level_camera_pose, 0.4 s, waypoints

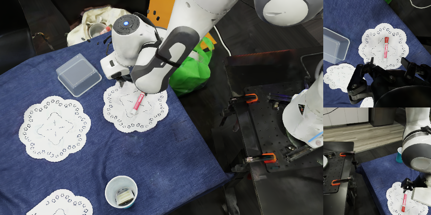R -94 983 528, -2 100 0, 94 1 -35, 88. Camera 1090, 0 91 42, 100 0 0
R476746382498600500594501465088

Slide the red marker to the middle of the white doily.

R479744382500600500593500464088
